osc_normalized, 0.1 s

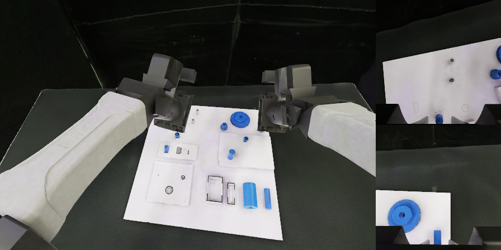R 485 -259 45, 62 -12 -78, -16 -99 2, 29. L 497 5 67, 51 -25 -82, -41 -91 2, 35. Camera 182 -21 533, 57 -1 -82, -7 -100 -4

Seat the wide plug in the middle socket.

[0.006, 0.002, -0.010, 0.003, 0.000, 0.003, 0.21, -0.030, 0.068, 0.013, 0.012, 0.029, 0.023, 0.06]
